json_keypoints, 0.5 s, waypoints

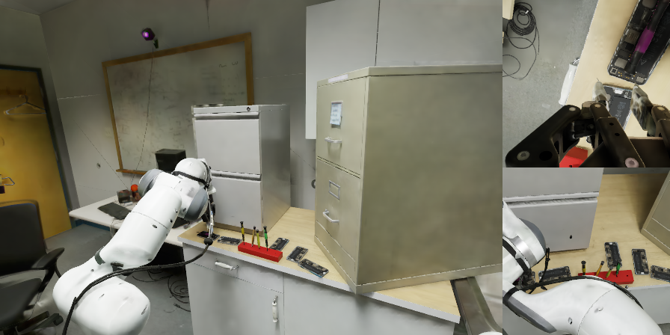R 665 321 79, 1 -15 -99, 93 36 -5, 34. Camera -193 -564 669, 80 56 -23, 57 -82 -4
{"arm": {"points": [664.5, 339.4, 197.9, 640.4, 311.8, 80.6, 690.3, 331.1, 78.0]}}

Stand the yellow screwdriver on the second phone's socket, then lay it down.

{"arm": {"points": [583.5, 299.1, 135.0, 625.7, 196.4, 82.1, 666.7, 230.3, 76.1]}}
